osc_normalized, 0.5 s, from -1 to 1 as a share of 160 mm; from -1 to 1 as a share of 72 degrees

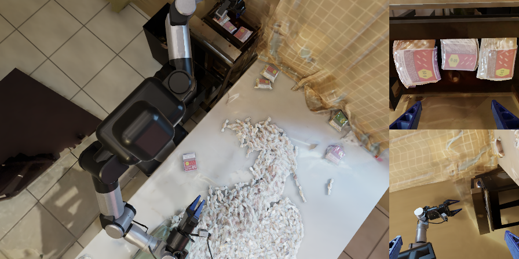R 366 -75 254, -11 99 3, -21 1 -98, 97. L -122 703 313, 0 7 -100, -100 0 0, 68. Camera 287 -33 1411, -13 15 -98, 75 67 0

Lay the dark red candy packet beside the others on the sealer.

done
